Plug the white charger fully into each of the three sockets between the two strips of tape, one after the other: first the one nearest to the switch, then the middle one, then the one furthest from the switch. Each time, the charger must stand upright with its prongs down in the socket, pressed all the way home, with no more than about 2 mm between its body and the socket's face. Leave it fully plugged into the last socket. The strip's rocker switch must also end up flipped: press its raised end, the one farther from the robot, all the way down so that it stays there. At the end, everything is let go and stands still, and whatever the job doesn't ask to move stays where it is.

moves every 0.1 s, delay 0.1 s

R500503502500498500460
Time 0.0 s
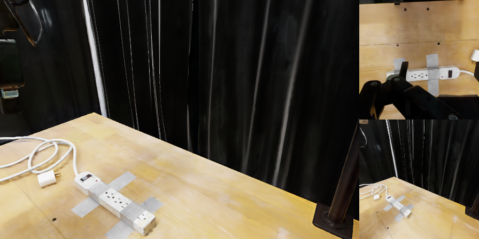C525 R428535329491599492423498564087e359438246

R500506505500496501460
R501516512500490502460
R502525519501485503460
R504534526501480504460
R504539529501477505460
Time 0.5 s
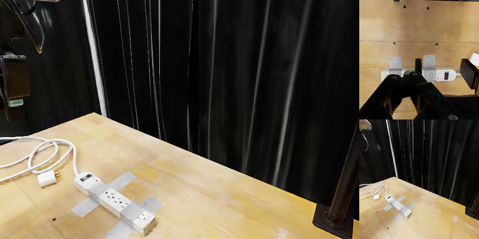C525 R427539332490599491418497557051e361437249

R504532525501481504460
R505531527502481505462
R506530529502479505471
R506523526502483504480
R505527528502482505490
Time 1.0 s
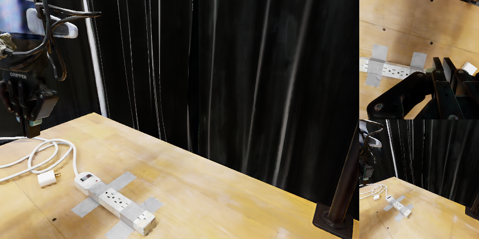C525 R428552340489599488406494534005e371435260

R505530531502480505500
R505525527502483505500
R506529529502482505500
R506532531502480505500
R506526527502483505500
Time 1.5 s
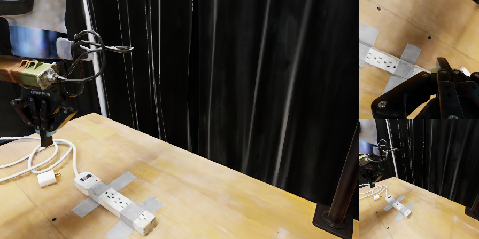C525 R428562348488598486401489512000e379436271

R505529530502481505500
R505532532502480505500
R505526528502483504500
R504530530502482505500
R504532533502479505500
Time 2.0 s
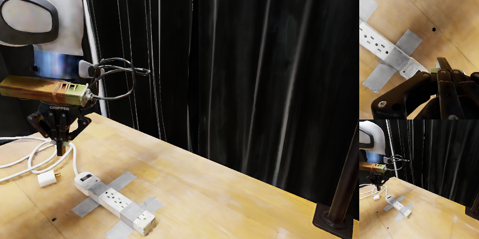C525 R429573356486598484402485489000e386439284

R504527529502483504500
R504530531502482505500
R505530531502481504500
R505526528502483504500
R505525526502485503500
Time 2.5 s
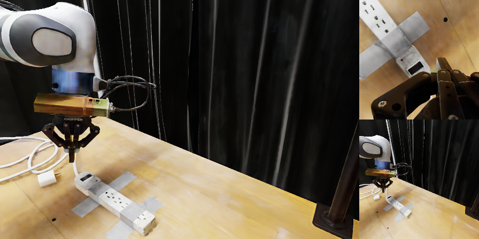C525 R429584364485597482408480467000e392445295

R506522523502486503500
R506518521502487502500
R506514517501489502500
R506512515501491501500
R506510513501492501500
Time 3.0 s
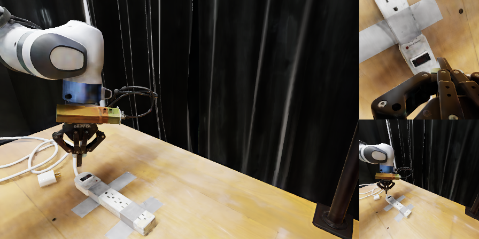C525 R429591370484597481415477454000e396450302

R506509512501493500500
R506508511501493500500
R506506510501494500500
R506506510501494500500
R506506509501494500500
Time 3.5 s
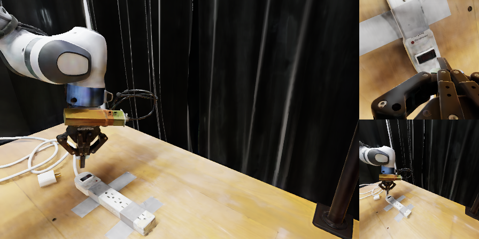C525 R430594373484597480418476448000e398453305

R506504508501495500500
R505503506501497500500
R505501505
R505500505
R505500504
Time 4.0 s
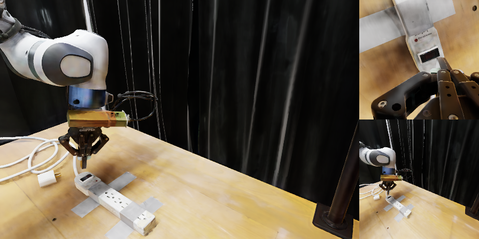C525 R430596374485597480420476446000e398454307

R505500504
R504500503
R503501502
R502501501
hold
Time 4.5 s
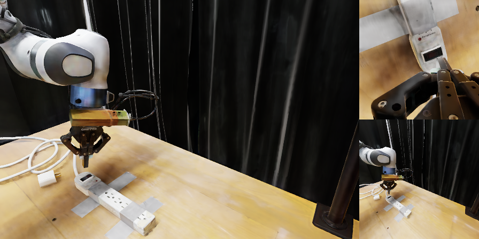C525 R431596375485597480420476445000e399454307

hold
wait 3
R501503501
R501506502
R501511502
R501515501
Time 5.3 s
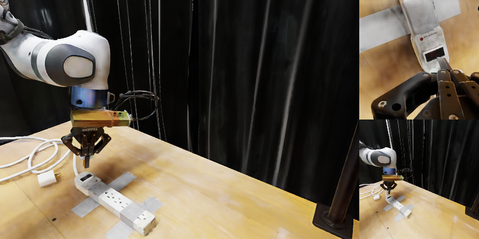C525 R431597375485597480420476444000e399455307

R501516501
R501516501
R501513501
R501511501
R501509501
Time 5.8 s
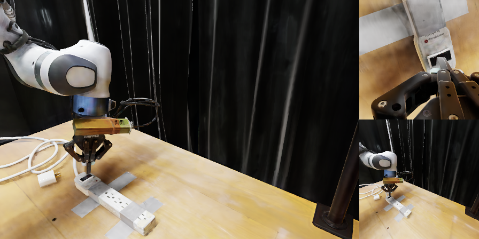C525 R431601375485597480420476444000e401457310

R501508500
R501508500
R501508500
R501509500
R501510500
